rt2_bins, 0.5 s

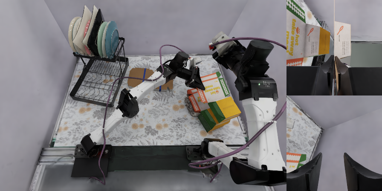R 337 -327 423, 97 5 -23, 22 -60 77, 39. L 295 -285 212, -26 -93 -25, -30 -17 94, 2. Camera -140 6 849, 52 3 -86, 2 -100 -2

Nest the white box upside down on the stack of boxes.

0 128 128 128 128 128 128 149 127 128 127 128 128 128 255
